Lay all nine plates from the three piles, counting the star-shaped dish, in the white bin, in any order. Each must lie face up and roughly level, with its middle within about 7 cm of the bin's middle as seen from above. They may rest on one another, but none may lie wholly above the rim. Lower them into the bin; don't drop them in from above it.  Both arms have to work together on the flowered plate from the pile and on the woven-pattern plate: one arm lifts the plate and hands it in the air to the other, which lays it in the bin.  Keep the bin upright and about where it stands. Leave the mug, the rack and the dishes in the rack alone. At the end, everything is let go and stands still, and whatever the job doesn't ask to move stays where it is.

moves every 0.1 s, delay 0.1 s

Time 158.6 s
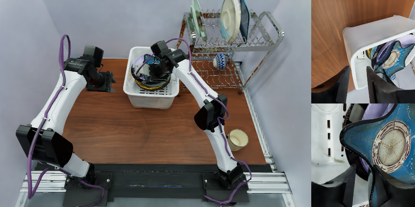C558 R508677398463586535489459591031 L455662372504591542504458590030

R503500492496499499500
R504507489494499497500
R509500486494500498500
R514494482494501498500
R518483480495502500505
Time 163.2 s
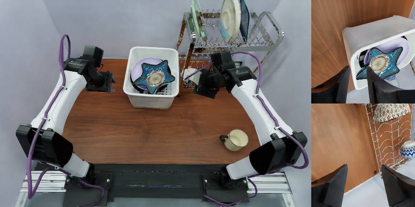C558 R560661372474583550520454586059 L455662372504590542504457590030

R453497509499474486495
R442495512500470483492
R438495513501468482500
R439498511503469482492
R440502509503469482495
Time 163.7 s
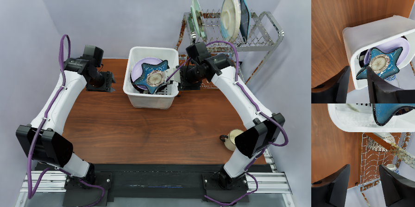C558 R538658378471586541486453587050 L455662372504590542504457590030

R448510505502472483493
R453514504502474483500
R464520501501479485495
R471521499501482486500
R481520499500486489500
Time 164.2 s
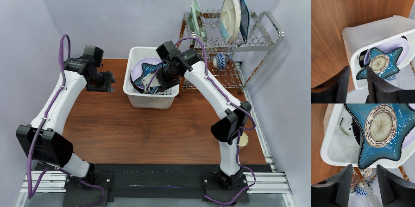C558 R516662381471590534453456577042 L455662372504590542504457590030

R487519500500489491500
R494512500500493493500
R498507500501495495500
R499502499501497496500
R500500499501497497500
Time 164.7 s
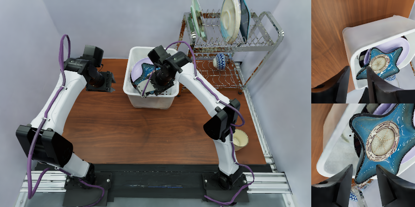C558 R511668382474592530444460573041 L455662372504590542504457590030

R500500498501497497500
R500501498501497497500
R500502498501498497500
R500502498
R501502499
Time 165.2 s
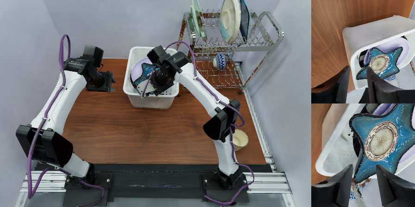C558 R511667382475592531442460571041 L455662372504590542504457590030

R502502499
R502503499
R502503499
R502503499
R501502499
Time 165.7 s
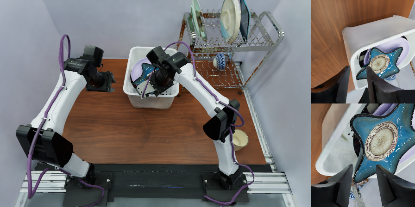C558 R511668382476592531441461570041 L455662372504590542504457590030

hold
R500498501
R500498501
R500498501
R500498501
hold
R500498501
R500498501
R500498501
R500498501
R500498501
R496503507501500502500
R492509513502501504500
R491514515502501503500
R491520516
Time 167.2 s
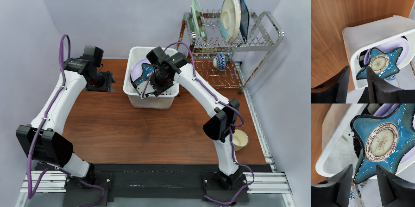C558 R510668382476592532441460570041 L455662372504590542504457590030

R495526514
R497530514
R500531512497501499500
R500530511497501499500
R499524508497500499500
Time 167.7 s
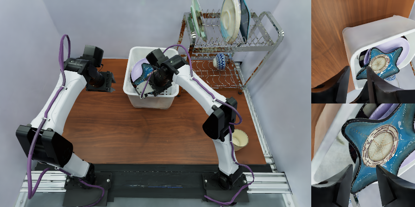C558 R510673386475591533442459571041 L455662372504590542504457590030

R498519505
R497514503498499500460
R497512503498499500460
R497511503498499501473
R494507503
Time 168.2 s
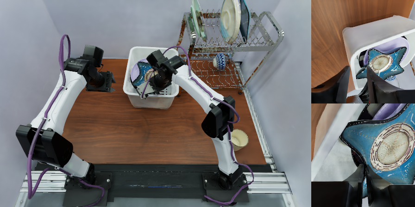C558 R511677387477592531443462572005 L455662372504590542504457590030

R496503503
R496502502
R496502502
R497501502
R495497504502499503496
